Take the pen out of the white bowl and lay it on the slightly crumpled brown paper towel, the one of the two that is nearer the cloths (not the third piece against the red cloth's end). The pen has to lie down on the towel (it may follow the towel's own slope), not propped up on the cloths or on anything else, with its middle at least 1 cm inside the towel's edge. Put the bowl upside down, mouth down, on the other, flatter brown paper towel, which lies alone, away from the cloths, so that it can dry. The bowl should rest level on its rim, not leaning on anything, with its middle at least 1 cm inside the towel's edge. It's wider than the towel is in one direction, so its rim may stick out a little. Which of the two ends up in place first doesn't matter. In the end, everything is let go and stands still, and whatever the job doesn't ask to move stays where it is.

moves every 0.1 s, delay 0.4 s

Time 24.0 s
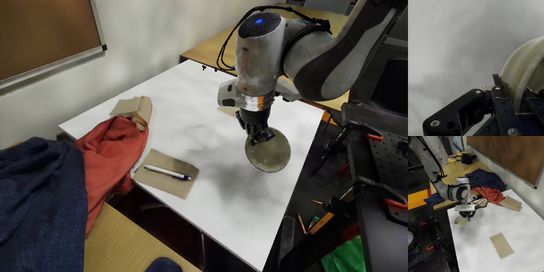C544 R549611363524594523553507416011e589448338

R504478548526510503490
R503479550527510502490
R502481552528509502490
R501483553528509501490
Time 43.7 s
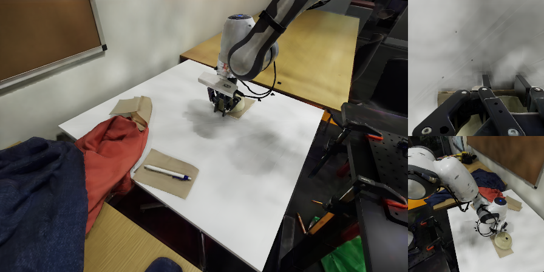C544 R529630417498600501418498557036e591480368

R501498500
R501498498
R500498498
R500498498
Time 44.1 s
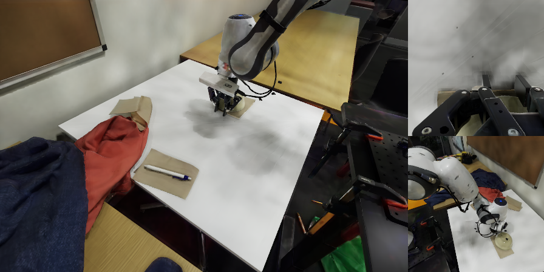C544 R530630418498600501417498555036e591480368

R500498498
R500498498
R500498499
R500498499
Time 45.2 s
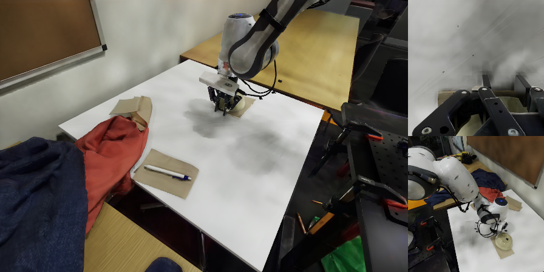C544 R530630418499600500416499555036e591479368

R497489490501500499540
R494478482503500498540
R494457481508500494540
R497440484514500490540
R501428489518500487531
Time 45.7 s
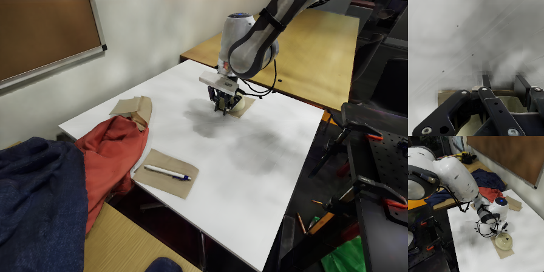C544 R530629417499600500416499555039e591478366

R504422491519500486522
R506427492518500487512
R507434494517501489500
R508457496512501493500
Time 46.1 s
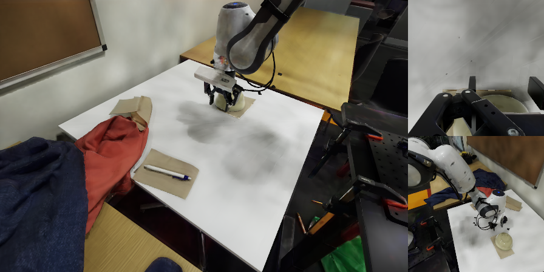C544 R526617414505599510415499553075e588469358

R508477499507501497500
R507492501504501499500
R506499503e498499493
R503500503
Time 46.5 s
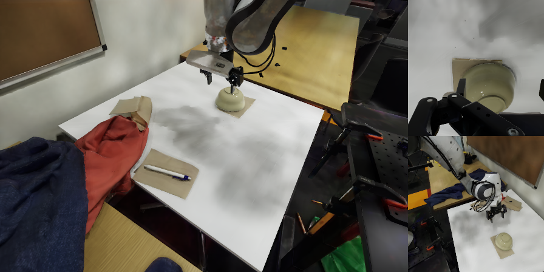C544 R526596411517595526415501552088e585457344

hold
R496500499
R496500499
R497501500
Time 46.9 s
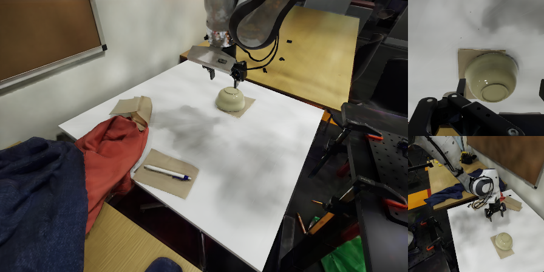C544 R528594412520594528415502553088e585454340

R498501501
R499501502
hold
hold
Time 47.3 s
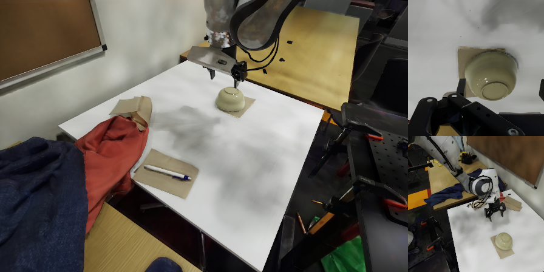C544 R528594411519594529415501553088e585454339

hold
hold
hold
hold
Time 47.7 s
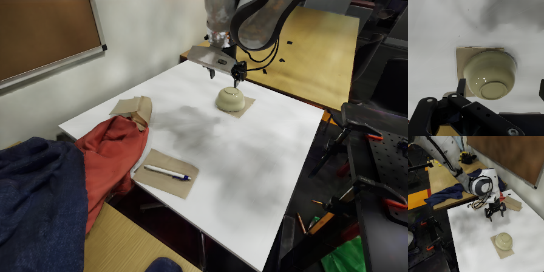C544 R527594412518594530415500553088e585454339

hold
hold
hold
hold
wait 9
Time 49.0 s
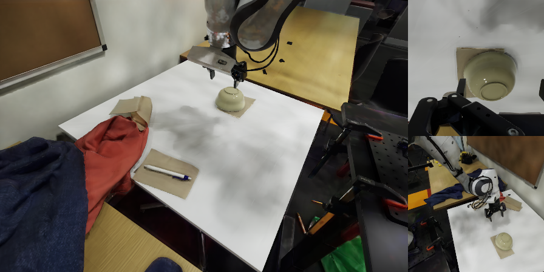C544 R528594411518594529415500553088e585454339

done
